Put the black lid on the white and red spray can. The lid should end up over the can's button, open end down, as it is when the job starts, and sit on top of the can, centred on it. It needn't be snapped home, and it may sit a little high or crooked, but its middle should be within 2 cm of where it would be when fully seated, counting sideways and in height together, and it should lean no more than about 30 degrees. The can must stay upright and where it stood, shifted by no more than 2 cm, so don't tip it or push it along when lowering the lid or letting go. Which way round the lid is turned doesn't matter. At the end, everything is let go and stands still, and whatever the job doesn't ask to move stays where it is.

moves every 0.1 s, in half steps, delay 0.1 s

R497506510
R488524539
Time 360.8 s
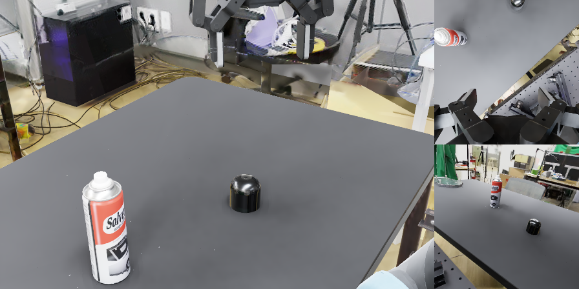C528 R514554390503600497598498521085

R478554578
R469592625501500503500
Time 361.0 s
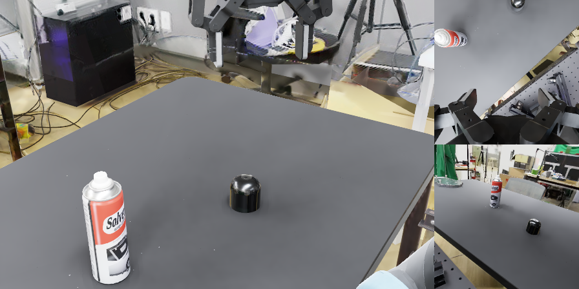C528 R513554391503600497598498521085

R466634663
R469674694
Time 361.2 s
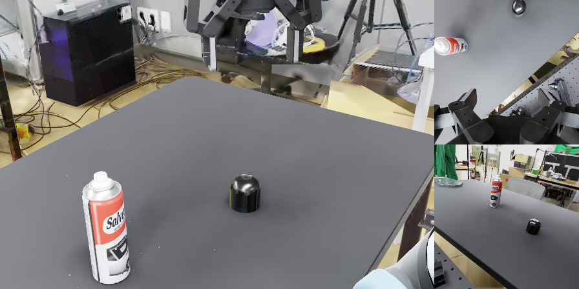C528 R511559398502600498598498521085

R479648654
R488672659502500501500
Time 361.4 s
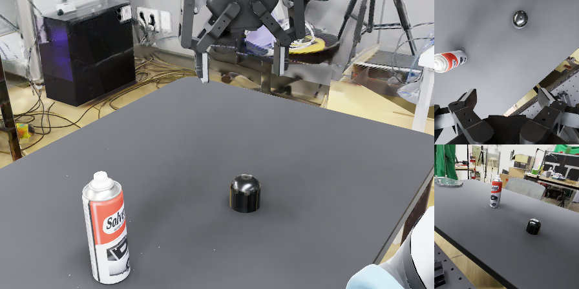C528 R509567409502600498598499521085

R501692656
R511716656501500503500
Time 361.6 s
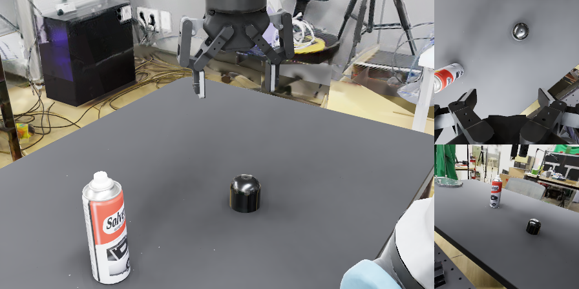C528 R508577419501600498598499521085

R513676620
R521680608
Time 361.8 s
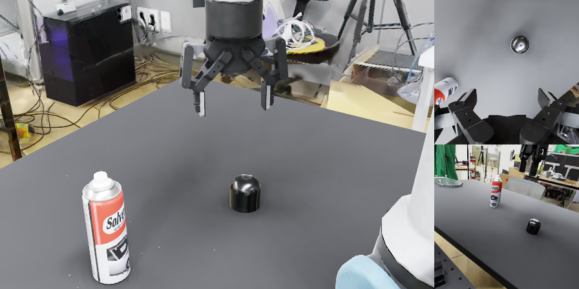C528 R508585427501600499598499521085

R528670589502500501500
R531658575
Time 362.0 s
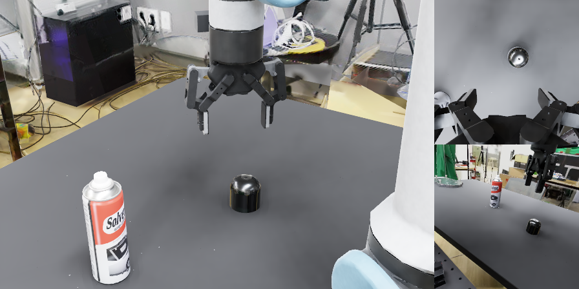C528 R508597435501600499598500521085

R527630555
R521592535
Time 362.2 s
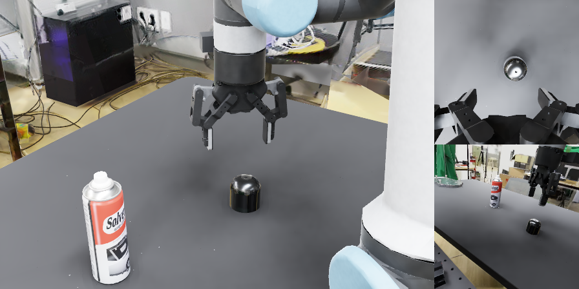C528 R510608441500600500598500521085

R515558516
R509534504
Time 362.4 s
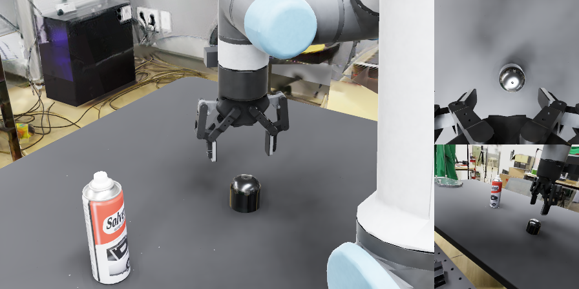C528 R511614444500600501598500521085

R507518499
R504512495
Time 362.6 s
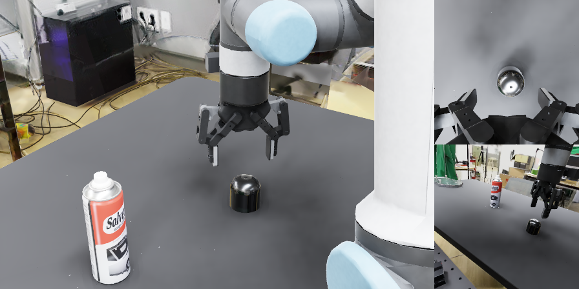C528 R512616445500600501598500521085

R504508495
R504506495
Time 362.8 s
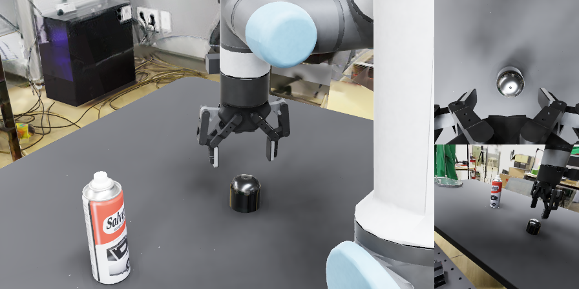C528 R512617445500600501598500521085

R502504496
hold
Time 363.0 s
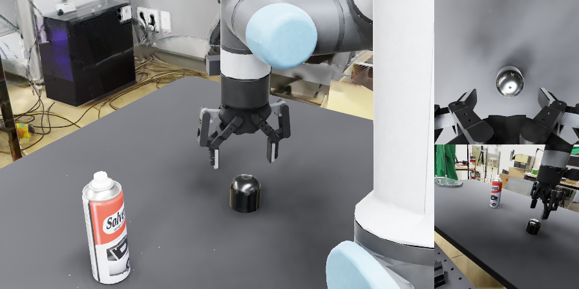C528 R512617445500600500598500521085

hold
hold
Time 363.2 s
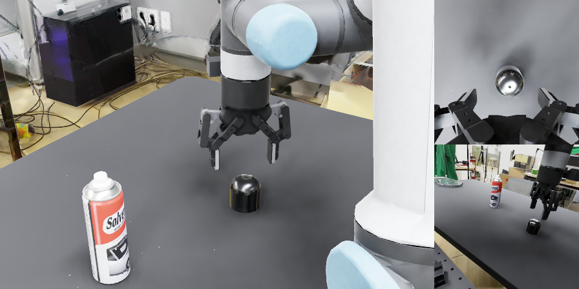C528 R512618444500600500598500521085

hold
R502510501
R505522503
R507530503
R507538503
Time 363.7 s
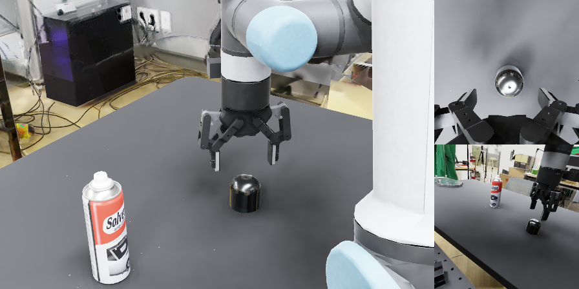C528 R513619444500600500598500521085

R505544503
R503544504
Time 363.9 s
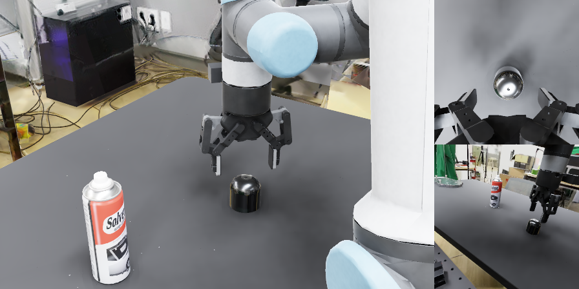C528 R513620445500600500598500521085

R501546503
R501546503
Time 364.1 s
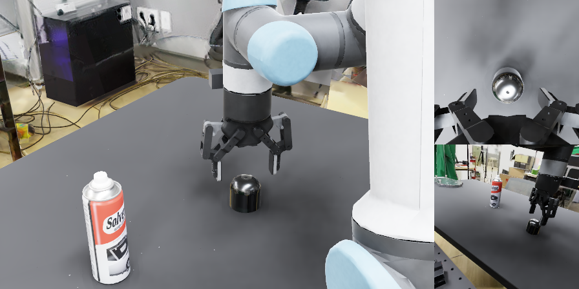C528 R513624445501600500598500521085

R501546503
R502540501499500502487
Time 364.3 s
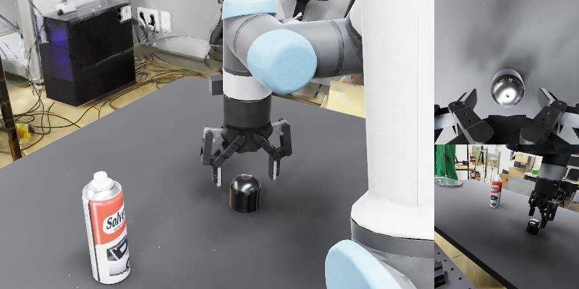C528 R513626445501600500598500521085

R502536501499500502487
R500526500499500502460
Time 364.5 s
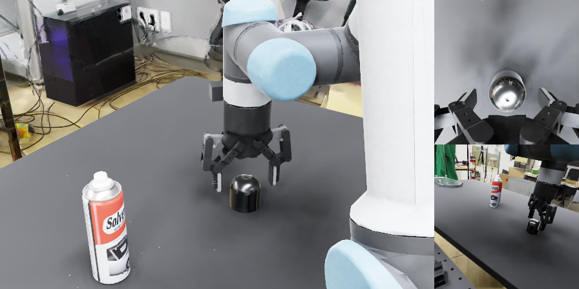C528 R513629445500600500598500521085

R499516502500500500460
R499508502500500500460
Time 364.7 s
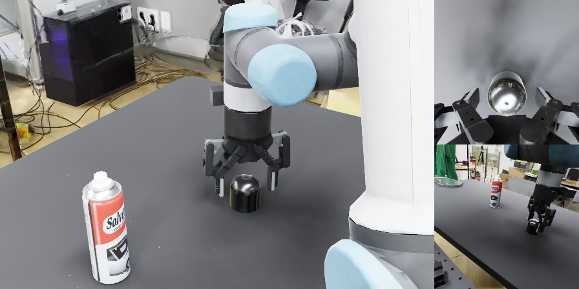C528 R514631445500600499598500521075

R499504502502500501460
R499502502502500501460
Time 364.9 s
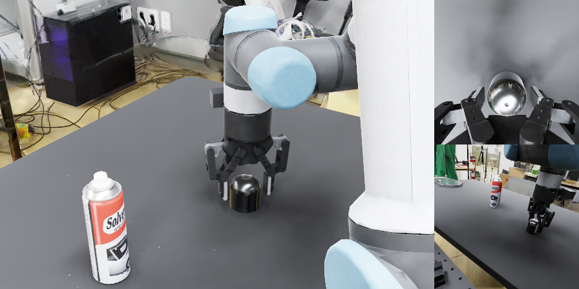C528 R514632445500600499598500521056

R499500502502500501460
R498496499500500500460
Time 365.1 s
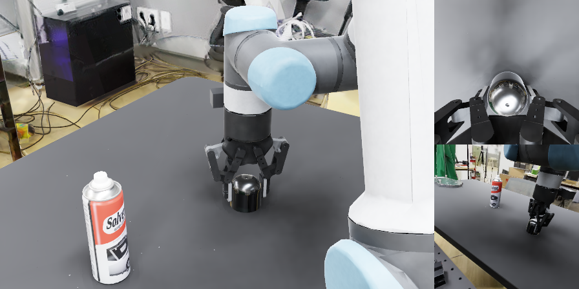C528 R514632445500600500598500521048

R498496499500500500460
R498496499
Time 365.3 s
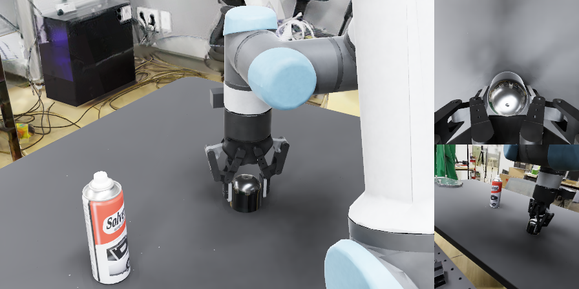C528 R514632445500600500598500521048

R500496500
R500496500
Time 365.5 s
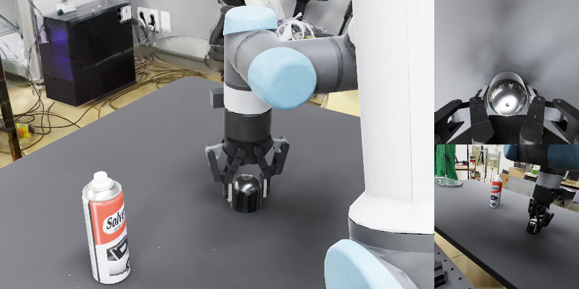C528 R514632445500600499598500521048

R499496502
R488472492
R479448483
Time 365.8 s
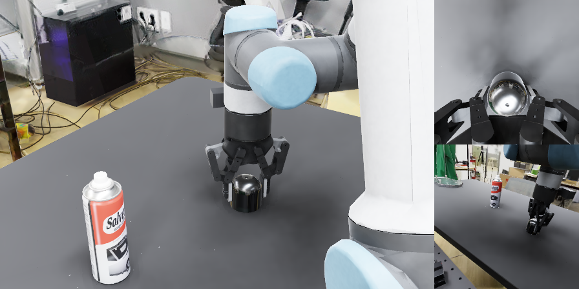C528 R514631444500600499598500521048

R454418462
R432396443
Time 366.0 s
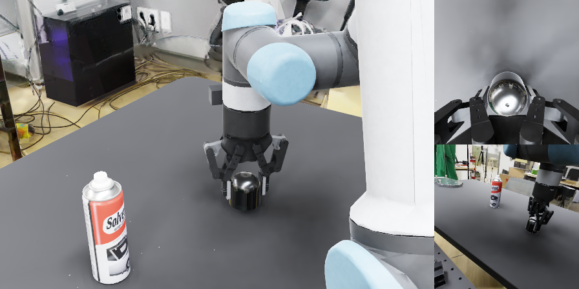C528 R513629443500600499598500521048

R412384424
R399378414
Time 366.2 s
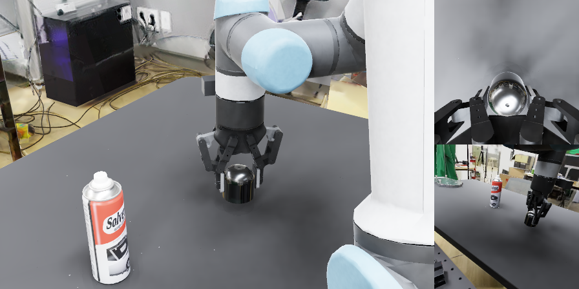C528 R509623440500600499598500521048

R420406431
R414408425
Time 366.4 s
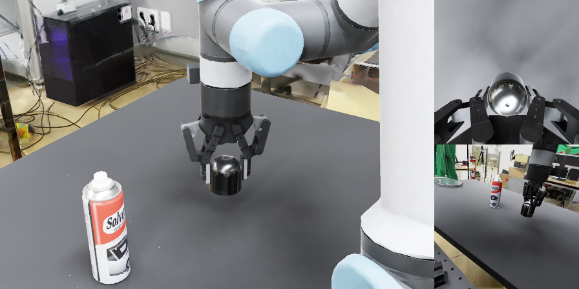C528 R503616435500600499598500521048

R409408421
R398402413
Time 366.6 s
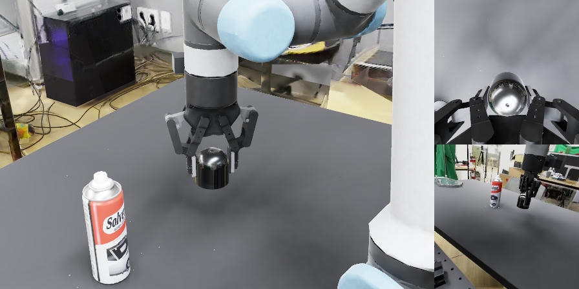C528 R498611431500600499598500521048

R389396404
R412418424
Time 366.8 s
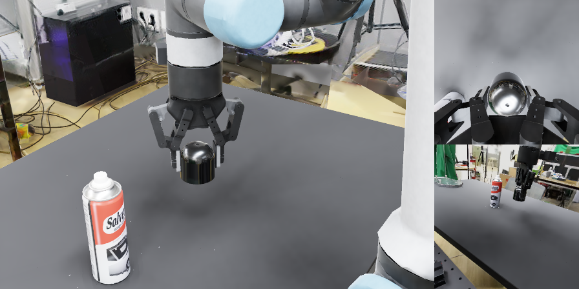C528 R493605426500600499598500521048

R409418421
R405416416
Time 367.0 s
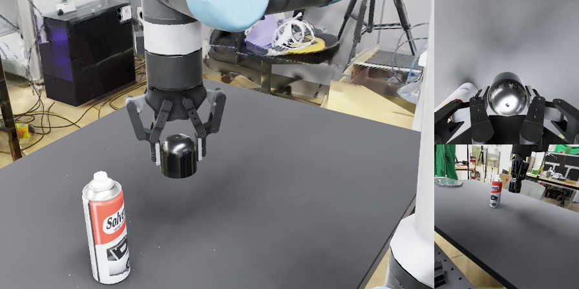C528 R487599420500600499598500521048

R393408409
R384400400
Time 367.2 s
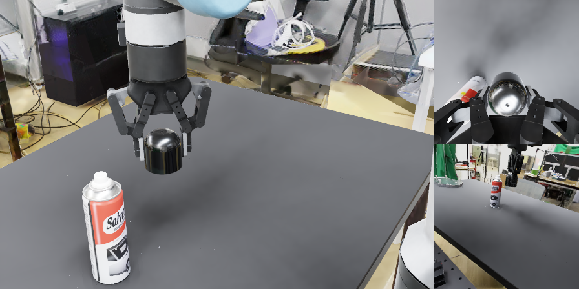C528 R483596417500600499598500521048

R409422421
R420432431
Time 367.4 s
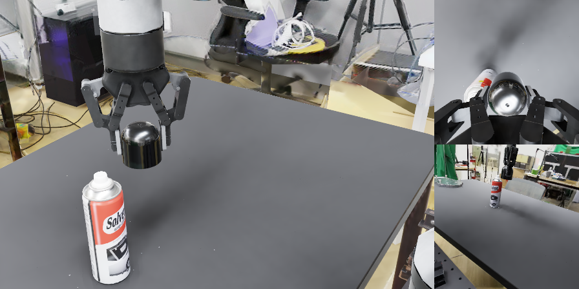C528 R475589410501600499598500521048

R429440439
R449456458
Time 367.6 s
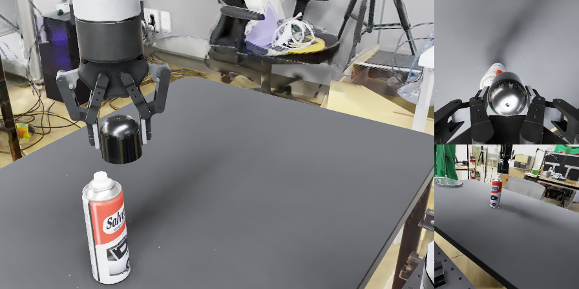C528 R471586406501600499598500521048

R465470472
R478482485
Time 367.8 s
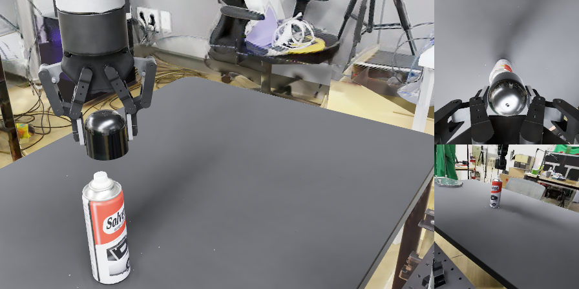C528 R467582403501600500598500521048

R488492492
R493496497
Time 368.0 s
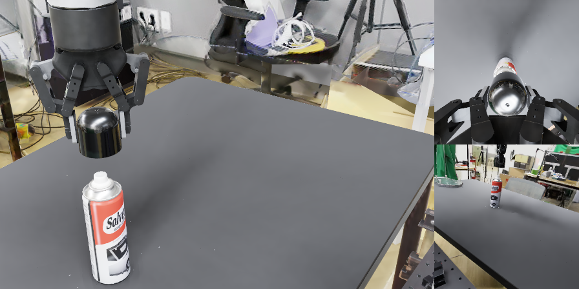C528 R465581401500600500598500521048

R496498500
hold
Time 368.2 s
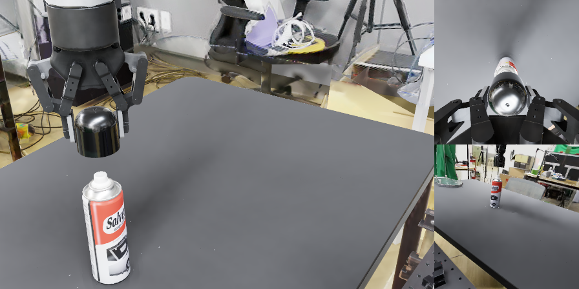C528 R465580401500600500598500521048

hold
hold
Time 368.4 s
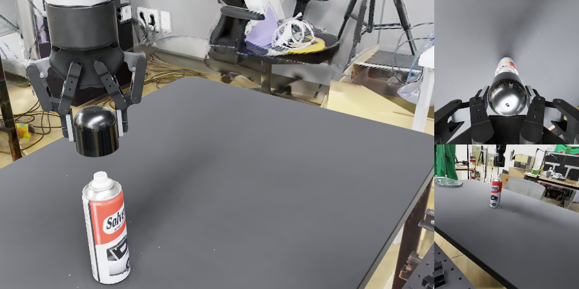C528 R464580401500600500598500521048

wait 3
R500514500
R500524500
R500536500
R501544498
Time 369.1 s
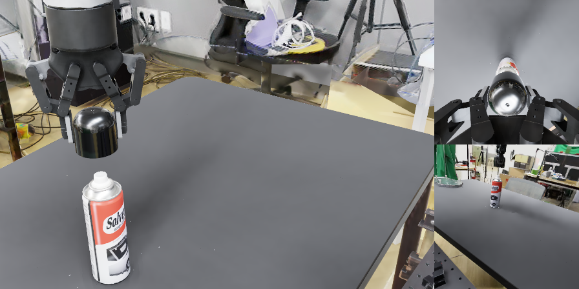C528 R464581401500600500598500521048

R501548498
R501550498
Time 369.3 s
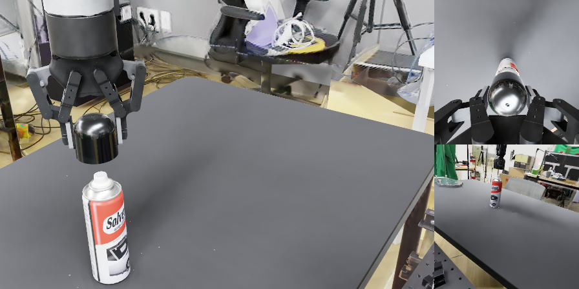C528 R464583401500600500598500521048

R501550498
R502552496
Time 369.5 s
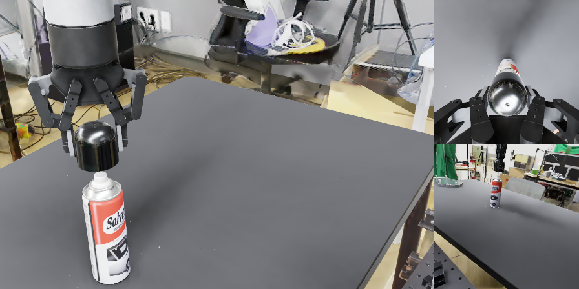C528 R464586401500600500598500521048

R502552496
R502548496
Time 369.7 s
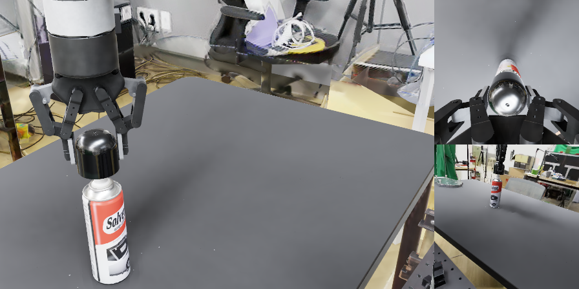C528 R464588401500600500598500521048

R502542496
R502538496
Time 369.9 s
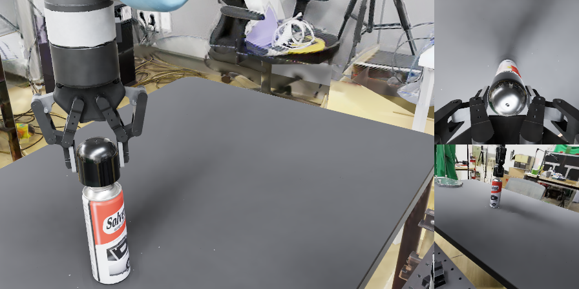C528 R464592401500600500598500521048

R504534497
R504532497
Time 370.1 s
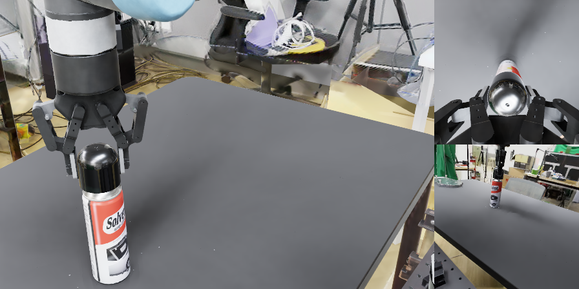C528 R464594401500600500598500521048

R504530497
R504524497
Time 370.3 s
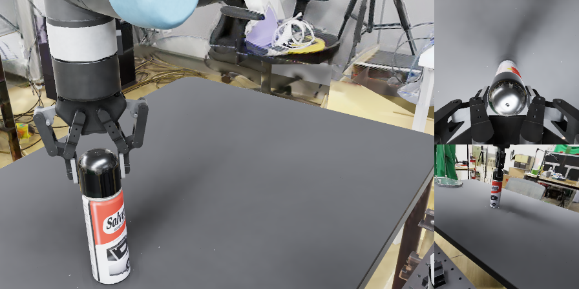C528 R464595401500600500598500521048

R502520496
R502514496
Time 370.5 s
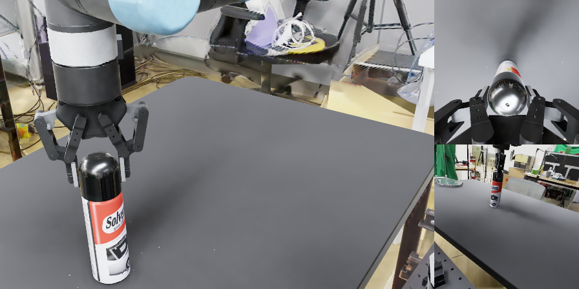C528 R464597401500600500598500521048

R504512497
R504508497
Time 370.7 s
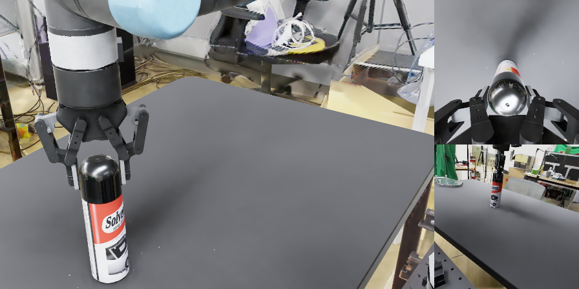C528 R464598401500600500598500521048

R504506497
R504502497500500500537
